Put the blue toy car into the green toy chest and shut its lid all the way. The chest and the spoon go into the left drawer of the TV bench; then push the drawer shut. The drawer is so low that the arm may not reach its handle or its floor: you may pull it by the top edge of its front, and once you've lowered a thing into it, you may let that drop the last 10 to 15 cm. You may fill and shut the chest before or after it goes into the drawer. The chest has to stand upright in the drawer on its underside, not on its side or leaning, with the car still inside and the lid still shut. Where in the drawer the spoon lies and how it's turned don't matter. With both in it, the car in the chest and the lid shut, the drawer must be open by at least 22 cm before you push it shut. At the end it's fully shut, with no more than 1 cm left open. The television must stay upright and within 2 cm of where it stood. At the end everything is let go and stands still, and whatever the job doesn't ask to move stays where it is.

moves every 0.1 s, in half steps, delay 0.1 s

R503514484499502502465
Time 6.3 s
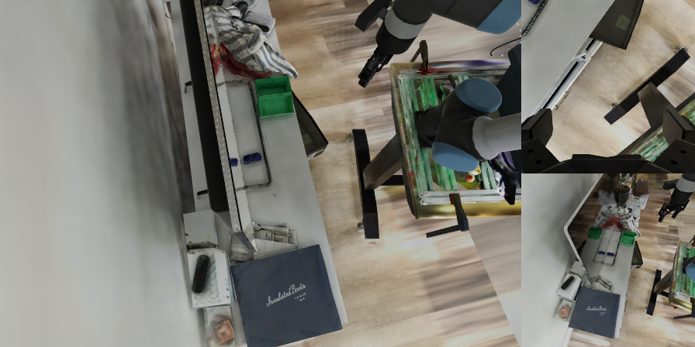C572 R574670371498600501567501574085

R506526468501504503465
R511552433501506507465
R514568412503508508480
R520588390501512512495
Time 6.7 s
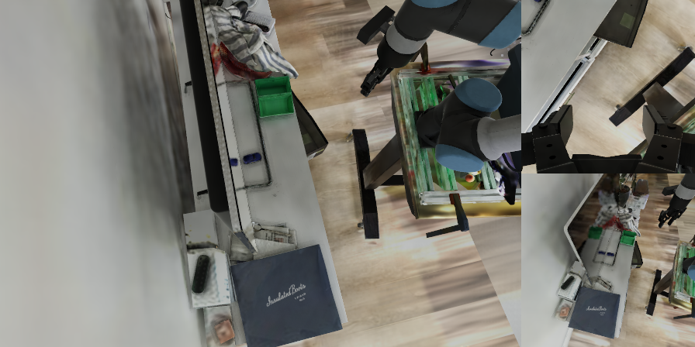C572 R576678360494600502570503571050

R522594382501514512500
R524598377501514512500
R524598377503512512500
R526600378503512512500
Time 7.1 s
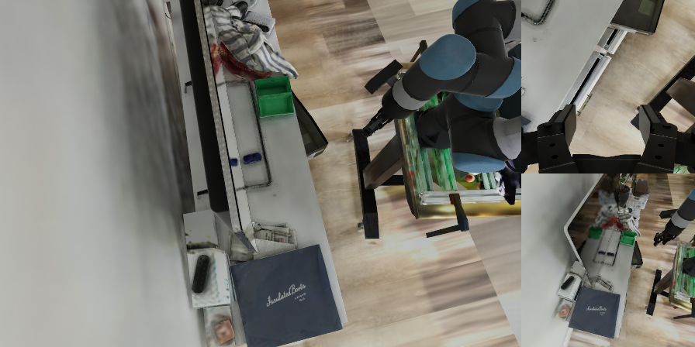C572 R580697336485599504576509564050

R526600378503512512500
R526600378502514510500
R523600379502514510500
R525602379502514510500
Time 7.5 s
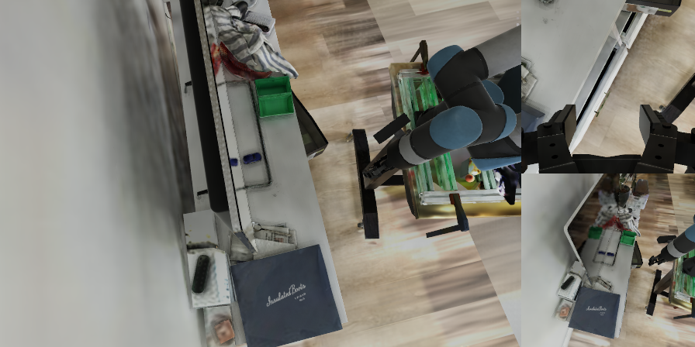C572 R583712316478597507580514559050

R525602379504512511500
R527602380504512511500
R525600379503514512500
R525600379503514512500
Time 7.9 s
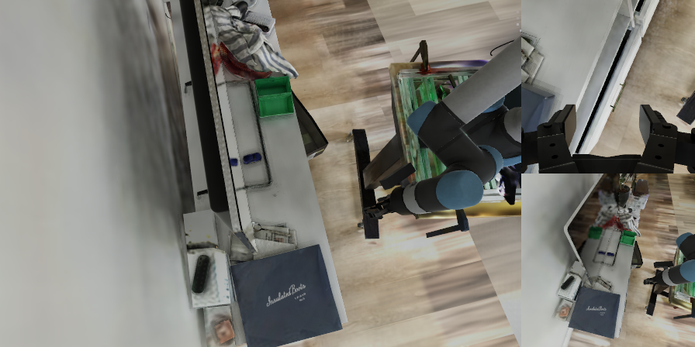C572 R587730293472595510583519552050

R525598379503514512500
R523602383503512512500
R523604385503514512500
R518614394503514512500
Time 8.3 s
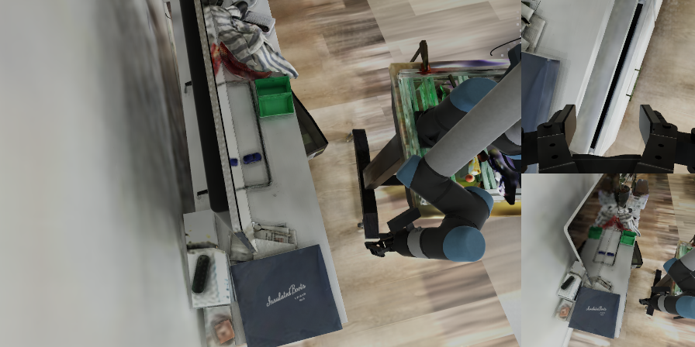C572 R591749271465592514586526545050

R516620399502516514500
R512632417504516515486
R509636427503518517486
R506642445505518518486
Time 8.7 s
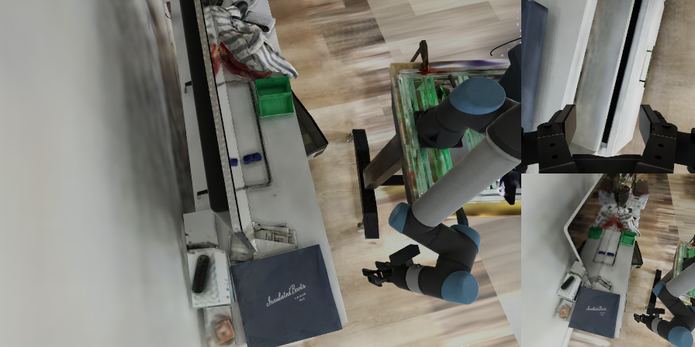C572 R593772254458588520587533536037

R503646455505520518500
R499650473505520518500
R497654483503520517500
R495654491505518518500
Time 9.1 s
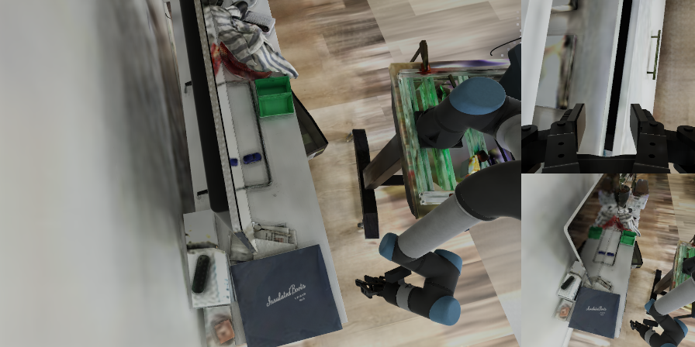C572 R592802247450582529586544525036

R493654492505518518500
R494642495505518518500
R495632496504516515500
R498598499504512511500
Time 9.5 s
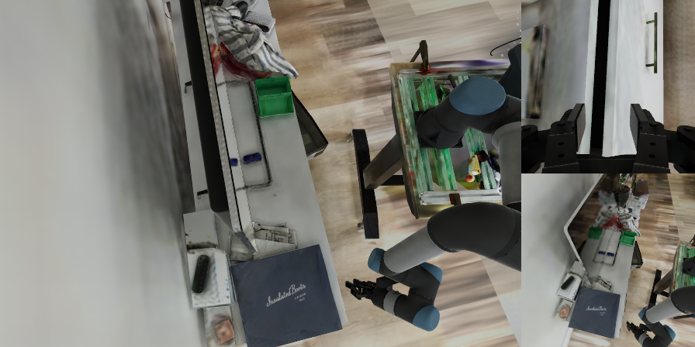C572 R591824245446576535584552517036

R500572500503508508500
R501534503
R503516503
R504502506
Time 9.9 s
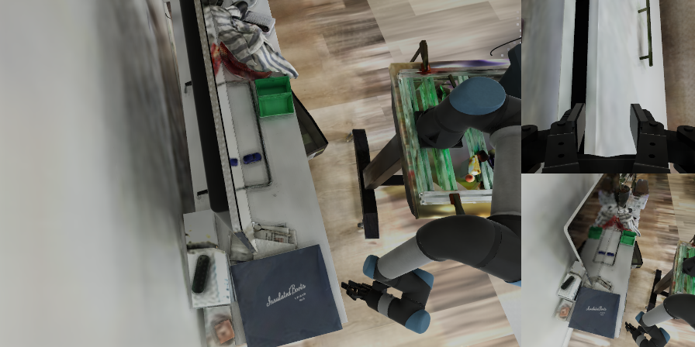C572 R590833244444574538582555514036

R502502505
R503502503
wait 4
R483516499
R468530498
